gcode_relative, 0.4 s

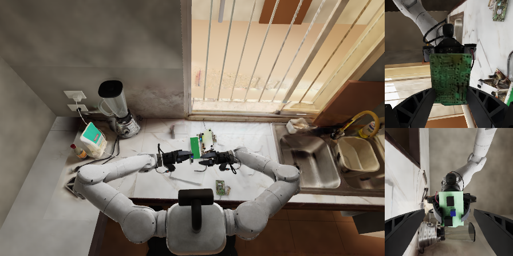R 362 -50 171, -14 99 8, 0 -8 100, 70. L 385 16 182, 20 -97 -11, 2 11 -99, 48. Camera -120 23 1229, 55 -2 -83, -3 -100 1

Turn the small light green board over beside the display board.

T1 G91 G1 X0.8 Y2.0 Z1.0 A2.0 B-0.8 C1.0 S70.9
T2 G91 G1 X-4.6 Y-0.8 Z2.1 A-1.9 B0.3 C-1.0 S16.8
